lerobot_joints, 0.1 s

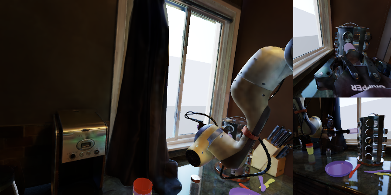R joints 12 15 -6 -138 -97 94 -26, 516 -206 247, 26 -97 0, -97 -26 -2, 44. Camera 32 588 525, 86 -50 -10, -50 -86 8
{"j1.pos": 12.1, "j2.pos": 14.6, "j3.pos": -6.0, "j4.pos": -137.7, "j5.pos": -97.1, "j6.pos": 94.5, "j7.pos": -26.2, "grip.pos": 50}

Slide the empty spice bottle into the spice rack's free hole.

{"j1.pos": 11.6, "j2.pos": 15.4, "j3.pos": -6.6, "j4.pos": -136.5, "j5.pos": -97.3, "j6.pos": 96.4, "j7.pos": -27.3, "grip.pos": 4}
